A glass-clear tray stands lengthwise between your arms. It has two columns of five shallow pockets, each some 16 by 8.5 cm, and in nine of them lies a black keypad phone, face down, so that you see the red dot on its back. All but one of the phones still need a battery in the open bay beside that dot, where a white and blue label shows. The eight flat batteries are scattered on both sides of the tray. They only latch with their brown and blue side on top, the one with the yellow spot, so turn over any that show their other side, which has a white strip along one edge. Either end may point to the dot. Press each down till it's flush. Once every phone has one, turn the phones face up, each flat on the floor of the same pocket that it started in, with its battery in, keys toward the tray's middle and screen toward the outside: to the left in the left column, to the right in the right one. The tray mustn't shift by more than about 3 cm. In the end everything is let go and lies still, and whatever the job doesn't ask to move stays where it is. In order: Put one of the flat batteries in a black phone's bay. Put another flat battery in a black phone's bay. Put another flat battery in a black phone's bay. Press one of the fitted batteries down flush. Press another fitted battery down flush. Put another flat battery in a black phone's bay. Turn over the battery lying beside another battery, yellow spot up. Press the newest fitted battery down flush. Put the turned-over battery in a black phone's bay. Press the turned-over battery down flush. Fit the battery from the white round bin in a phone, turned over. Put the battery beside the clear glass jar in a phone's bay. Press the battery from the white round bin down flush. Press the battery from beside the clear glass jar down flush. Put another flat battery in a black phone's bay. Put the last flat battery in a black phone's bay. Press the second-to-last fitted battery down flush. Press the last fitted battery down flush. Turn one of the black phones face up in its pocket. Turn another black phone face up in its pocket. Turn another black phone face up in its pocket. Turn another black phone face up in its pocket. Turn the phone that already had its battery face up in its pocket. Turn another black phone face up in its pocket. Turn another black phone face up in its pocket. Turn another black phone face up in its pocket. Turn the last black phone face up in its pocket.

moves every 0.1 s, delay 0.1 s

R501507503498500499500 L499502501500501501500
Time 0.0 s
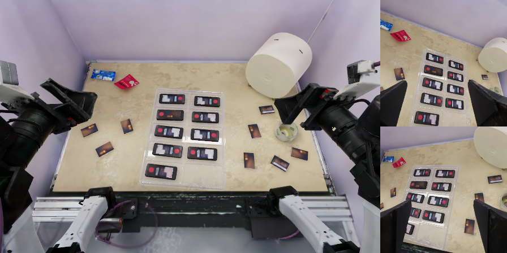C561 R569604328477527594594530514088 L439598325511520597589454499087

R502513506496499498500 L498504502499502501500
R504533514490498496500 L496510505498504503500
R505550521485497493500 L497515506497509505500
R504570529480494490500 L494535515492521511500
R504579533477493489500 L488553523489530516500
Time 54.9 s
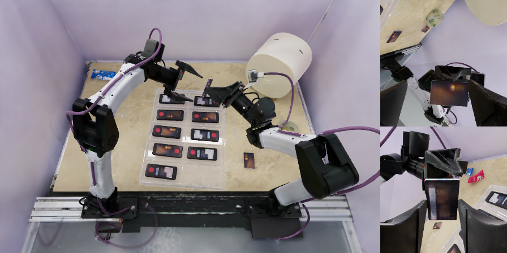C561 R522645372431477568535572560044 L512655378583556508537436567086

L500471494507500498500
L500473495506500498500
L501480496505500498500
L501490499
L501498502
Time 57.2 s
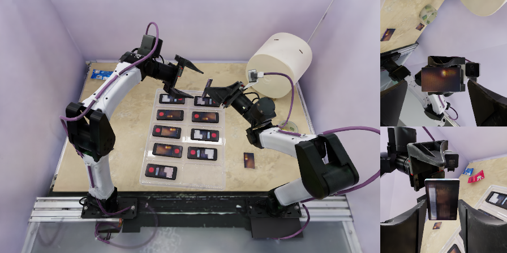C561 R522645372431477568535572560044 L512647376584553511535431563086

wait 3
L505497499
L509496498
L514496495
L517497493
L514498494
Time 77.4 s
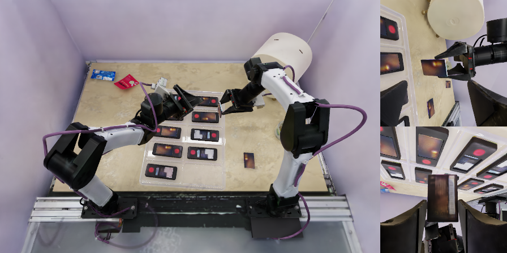C561 R536683370448586501518511402043 L512667370571519568538409485086

R452454498506496537490
R465456500507497527490
R476462500506498519490
R483466498505498514490
R487468498505498511490
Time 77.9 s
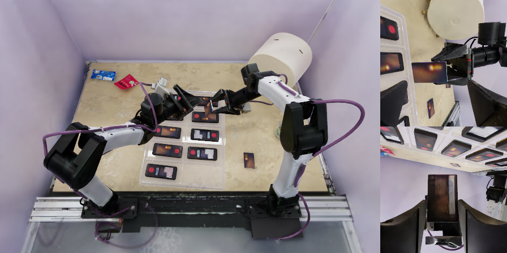C561 R527680371429571502515518403043 L512667370571519568538409485086

R488470497504498509490
R488471496504498509490
R490474497504498508490
R492481498503499506490
R496491499501499503490
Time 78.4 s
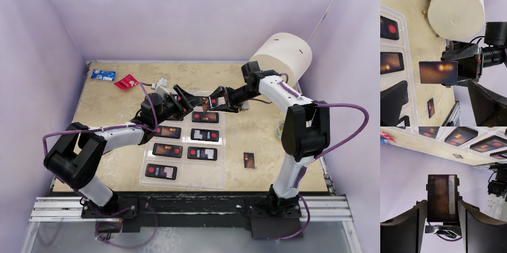C561 R524672370424565504515523404043 L512668370571519568539409485086

hold
R500503501
R500503501
R500503501
R500503501
R500503501
R500503501
R501503501
R501504501
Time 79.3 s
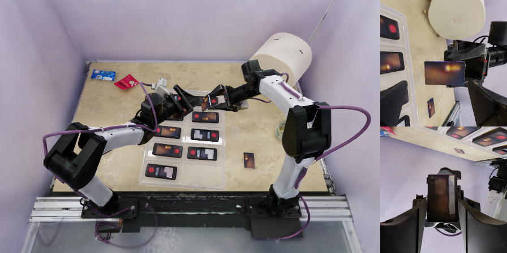C561 R523671370423564504515524404043 L512668370571519568539409485086

R501504500
R501505500
R501504500
R501503500
hold
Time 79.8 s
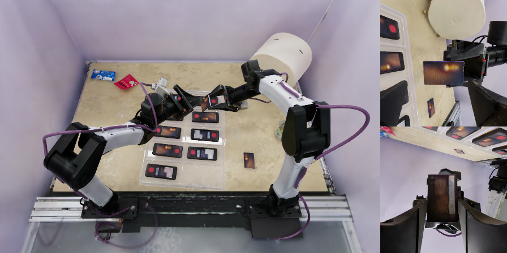C561 R523672370423564503515523404043 L512668370571519568539409485086

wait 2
L504498501
L509496502502501500500
L513496503
L516498504
L511503504
L505505503
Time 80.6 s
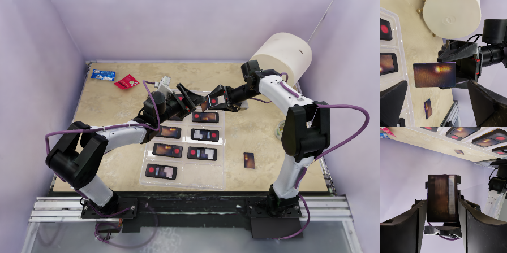C561 R524672370424565503515523404043 L516666370572517567538409483086

L501504503
L500502503
L501502503
L501502503
L501502502
L501502501
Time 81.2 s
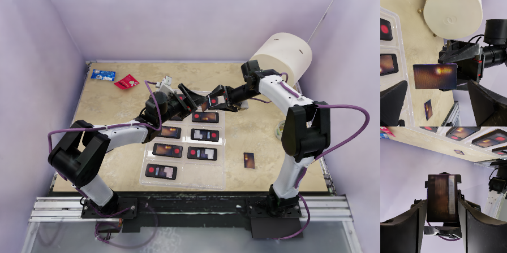C561 R524672370424565503515523404043 L516667371572518567538409484086

L505502502
L510502503
L511502503
L509501502
L505499502
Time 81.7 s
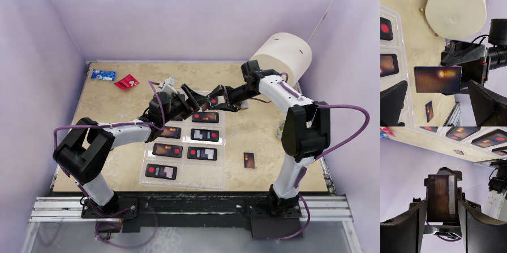C561 R524672370424565503515523404043 L519669371572520567539409485086

L502496502
L501495502
L501495501
L501495501
L501495501
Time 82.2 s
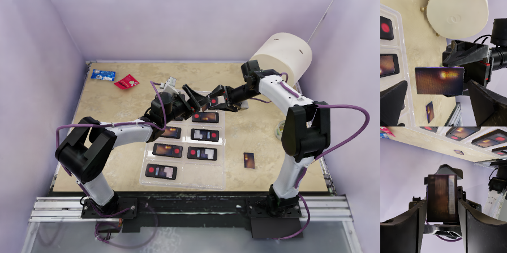C561 R524672370424565503515523404043 L519669371571520567540409485086

L501496501502501499469
L501497500501501500469
L501498500501501500478
L501498500501500500487
L500498500501500500487
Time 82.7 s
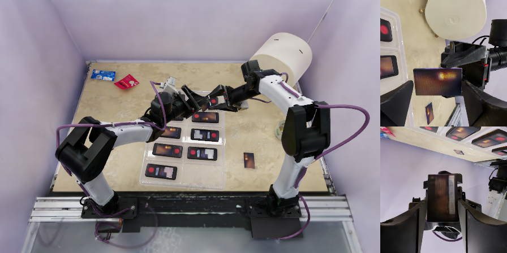C561 R524672371424565503515523404043 L519669372571519568539410484069

L500498500501500500487
L501498499
L501498500
L500498500
L501498500
L501498500
L500498500
L500498500
L501498500
L500498500
L500498500
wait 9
R500501499499500500528 L500499500
R500501499499500500528 L500500500
R504503501499500500524 L497499499
R509505502 L492502498
R516507504 L486502496
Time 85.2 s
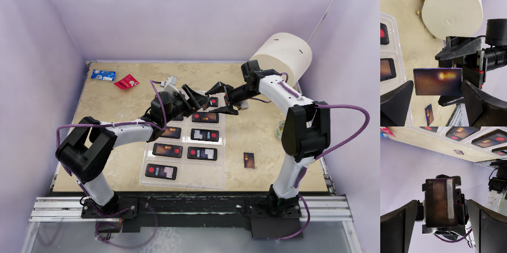C561 R524672370424565503516523404070 L520667372572516568539410481069

R521510506 L481500494497500500490
R530512505501499498500 L476501495496500503490
R534511502503497497500 L471506498494500507490
R542509492509493490500 L467521510491500517490
R549509485513490484500 L465535518487500526490
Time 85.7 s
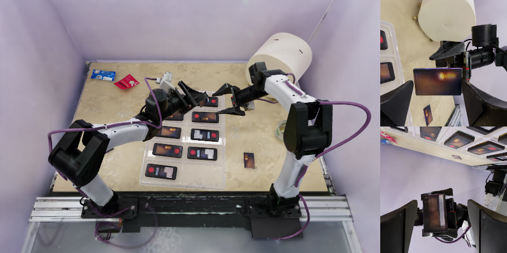C561 R534676371426567504517524404070 L515662373571516569541411478069

R562512476517486475500 L461544531483500537490
R572511469521483470500 L456553537481500545490
R579512463523481466517 L450571539477500552490
R583514462523480464517 L443591535472499557490
R583519463523479463513 L437601530469498559490
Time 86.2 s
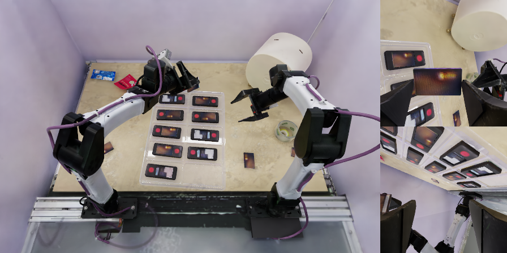C561 R558680362448585512540536415086 L505665395556546569574435483069

R584522465522479463500 L432599526469497560490
R585523468522479462500 L433589518472497554490
R586522473524479462500 L435580510474497550490
R587521478526479461500 L444568497478497539490
R587520481526478461500 L452557490481497529490
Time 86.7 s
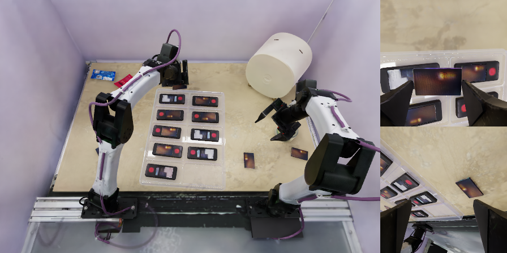C561 R586687346479595525569532435087 L492689413518579559598483491069

R588519484526478460500 L461546482484496520490
R588518487526478460500 L470536483488496513490
R583517490525479462500 L476527486491496508490
R577515493524480463500 L479525488491496506490
R561512501520482469500 L480525487491496505490
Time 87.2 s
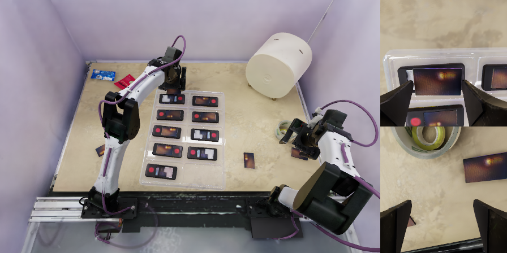C561 R614698333508588546588515454087 L488696411509583554600496491069

R545509508517484475500 L481525487491495505490
R529504515513487482500 L481525487491495505490
R519503517510491487500 L481525487491495505490
R513502515508494491500 L481525487491495505490
R511503511506497494500 L481525487491495505490
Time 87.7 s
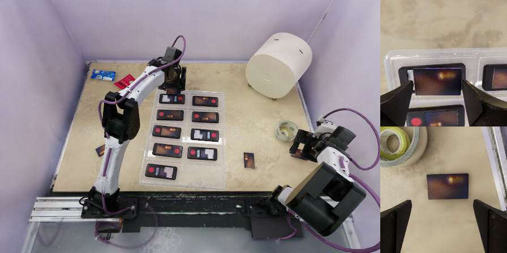C561 R623703333517581556594504467087 L487696412508583555600496491069

R508500509505498496500 L483525487491496504490
R508499508504498496500 L486522487492497504490
R507498507504499497500 L492515490494498502490
R506498506504499497500 L498505494497499501490
R506498506504499497500 L502497498
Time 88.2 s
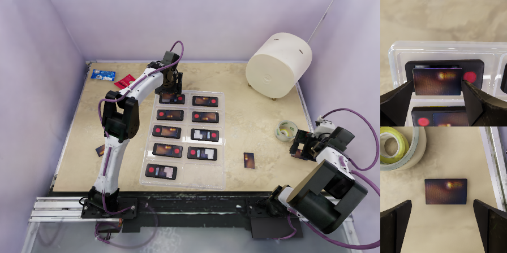C561 R624703334517580558595503468087 L482704408502588547600501494069

R506498506504500497500 L503495501
R505498505503500498500 L503495502
R504499503 L503495502
R502499501 L503495502
L503495502
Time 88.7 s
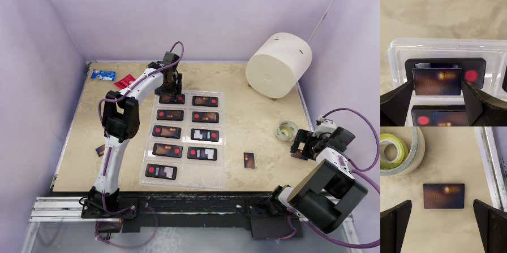C561 R625703335519578560595502469087 L482704408502588547600501495069

L503495502
L502495502
L502495503
L501495503
L501495503
L501496502
L501497501
L501497501
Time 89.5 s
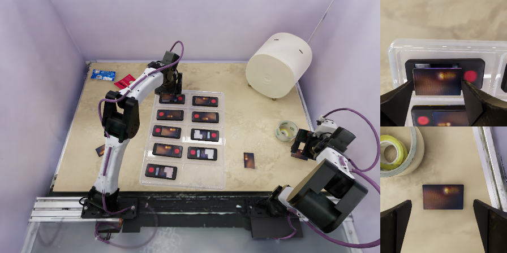C561 R625703335519577560595502469087 L482703408502588548600500495069

L501497501
L500498501
L500498501
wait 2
R500505500 L500502500500499500490
R501509501 L499505500
R502514501 L499508500
R503517503 L499511500
R505515504 L499513500
R506511506502500498500 L499515498
R507505507503500497500 L498515496
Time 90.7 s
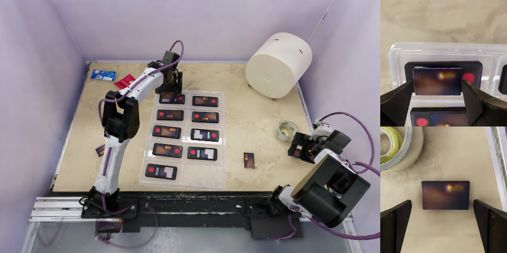C561 R624709334517580558595503468087 L483703410503587549600499495069

R507503507503500497500 L497515495497499501490
R506501506502500497500 L497514496497499501490
R505500505 L497513496
R504500505 L498513495
R504500504 L498513495
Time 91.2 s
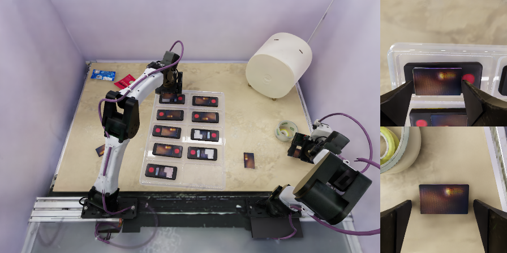C561 R625710335518579559595503468087 L483703409503587549600499496069

R504500504 L498513496
R504500503 L498510497
R503501502501500499494 L499508499499500501514
R502502501501500499494 L500507499499500501512
R502502500500500499488 L500499501500500500511
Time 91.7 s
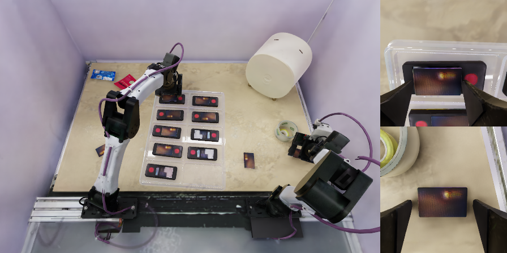C561 R626710336519578560595502469082 L482706408502588548600500496080

R500503500500500500492 L500492501
R499504499499500500476 L500481502
R499505499499500500481 L501472501
R498495498499500501487 L501468502
R499486497499501501488 L500470500
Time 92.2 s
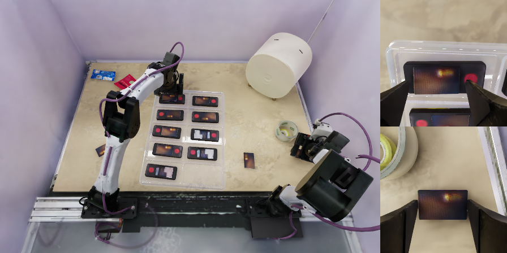C561 R626710336519577561595501469069 L482703409502588548600500496080

R492469497499500501488 L499480497
R486453498 L499487495
R469445500500498500490 L499494496499501500468
R451450498 L500496498500501500468
R428473493496498504490 L500503499501501500477
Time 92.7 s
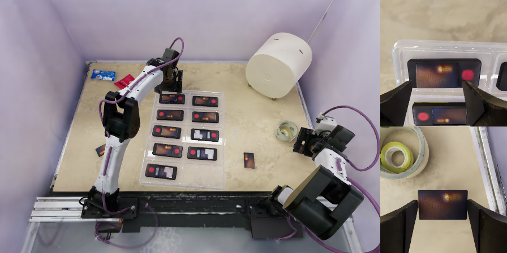C561 R620695338520573565596498473069 L482700409502588548600500496050

R419491488494499506490 L501511499
R418502486493502505490 L500516499
R422509482492505505490 L501514502
R427511482492508503490 L502509505503501499500
R433509485494510501490 L502508505503501499500
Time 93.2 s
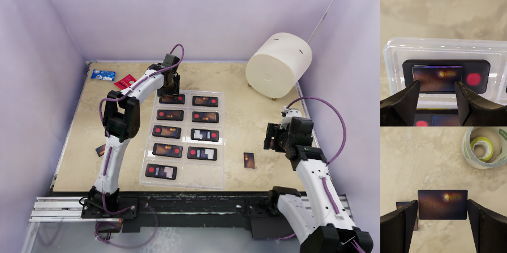C561 R583691338505576565600502491069 L482708408501589547600501496049

R437507489497511500490 L501505504
R439502495500512499490 L501505501
R438497501502513499490 L501505500
R435493506505512500490 L501505499
R432492507507511501490 L500505499
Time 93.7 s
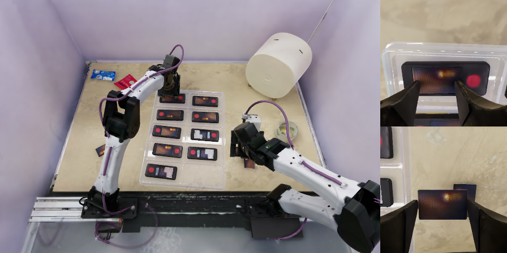C561 R552697334503581558600499496069 L482708409502588548600500496049

R431493507507509501490 L500505499
R437496507506508500490 L500505499
R443498507506507500490 L500505499
R462501507505506499490 L500505499
R476504506505506499490 L500505499
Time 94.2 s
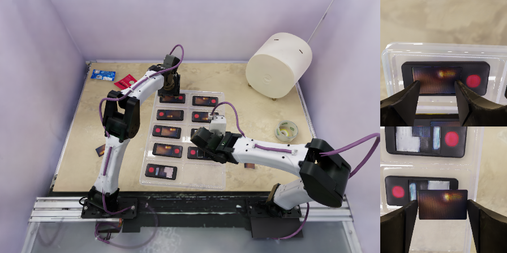C561 R524699334502580560600500496069 L482708409502587548600500496049

R492504505505506499490 L500505499
R498504506506505499490 L500505499
R499500507506504500490 L500505499
R501499507506504499490 L500505499
R504499505505503498490 L500505499
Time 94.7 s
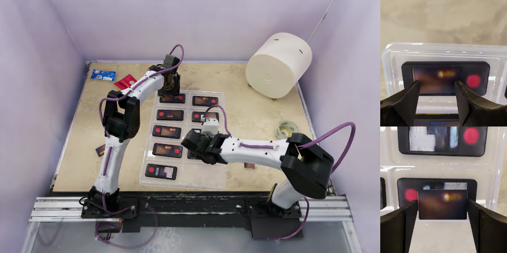C561 R520703335502580560600502494069 L482708409502587548600500496048

R506499503504503497490 L500505499
R507498502504503497490 L500505499
R508498502503503497490 L500505499
R508498502503503497490 L500505499
R507499502503503497490 L500505499
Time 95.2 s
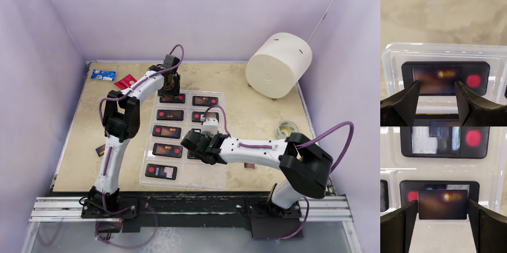C561 R520703336503579562600502493069 L482708409502587548600500496048

R506499500502502497490 L500505499
R505500499 L500505499
R505501499 L500505499
R504501499 L500505499
R503501499 L500505499
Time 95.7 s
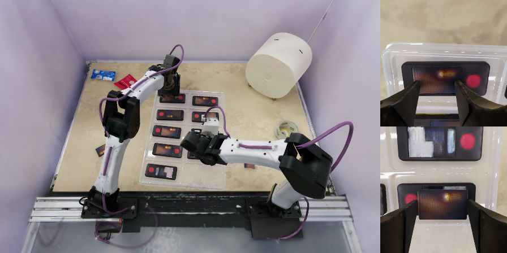C561 R522702336506577563600500491069 L482708409502587549600500496048

L500505499
L500505499
L500505499
L500505499
L500505499
R499503501 L500496499
R499505502500499501490 L500486499
R499508502 L500470499
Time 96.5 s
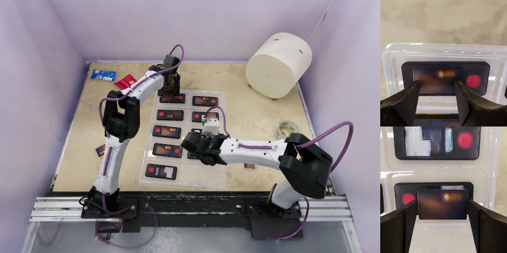C561 R522703336507577563600499491069 L482708409502587549600500496048

R497509502 L500453499
R494507503 L497445496500502500500
R493506503 L493447491499504500500
R493503503 L479467473496509502500
R493501503 L468474461496513502500
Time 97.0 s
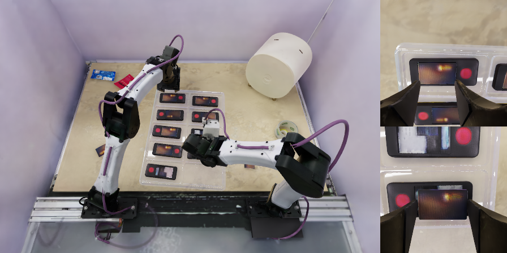C561 R523706335507578563600498491069 L482698408502588547600501495048

R493500503 L453472448497520501500
R493500503 L446466448501525498500
R493500503 L444465451505530496521
R494500503 L446471452505533496521
R495500502 L448481450504535497516
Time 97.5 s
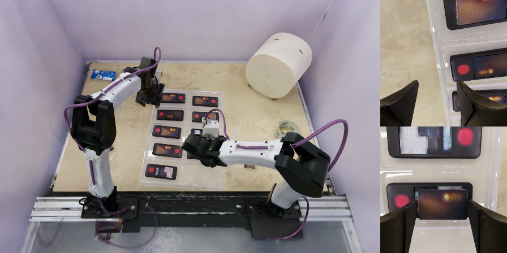C561 R522706336506577564600499492069 L457696383507593536597502475068

R497500501 L450488447503536498500
R499501499499499500514 L450493444502537498500
R500502499499499500513 L449494442501537498500
R500496498499500500511 L449495442501538498500
R500491497 L450499438500539498500
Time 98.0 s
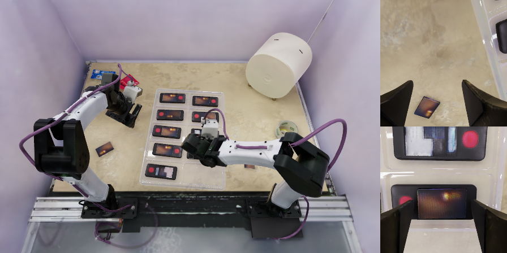C561 R521706336504577564600500493081 L432697361517594529584502446069

R501482497 L456504438498537498500
R501473497 L463507441498536497500
R499469498 L478508455498530497500
R498468498 L489509467499525496500
R500477497 L502508481501519495500
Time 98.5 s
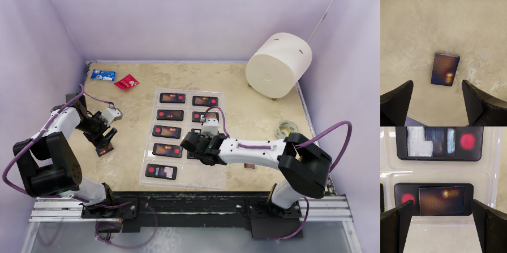C561 R521701336505577564600500493081 L413702342522596518565500424069

R502485497 L507507489502514494500
R502493497499501500467 L509505494502509494500
R501496498499501500467 L509502498502506495500
R500503498500501501477 L509500500502504495500
R500511498 L509499499502504494500
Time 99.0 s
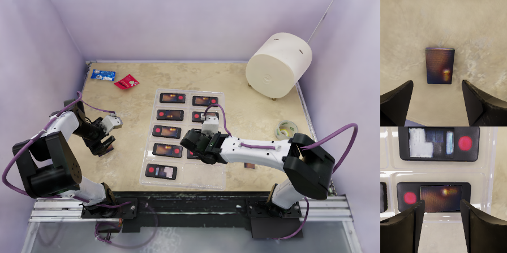C561 R522700336506577563600499493048 L412705340524596517558500418069

R499518498 L510499497501503494500
R500524498 L510498496500503494500
R499522499 L510498496500503494500
R498517500 L509498496500503495500
R497509500 L507498496500502496500
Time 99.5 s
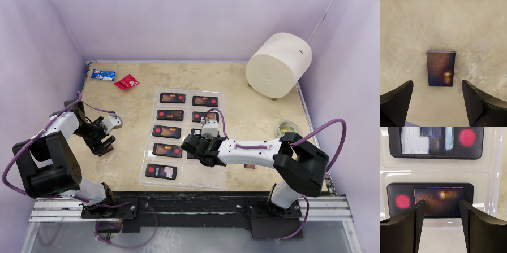C561 R522707336506577563600498493048 L413705341527595518556500417069

R498506499 L504498496
R499506498 L502498496
R500505498 L501498498
R500505498
R500505498
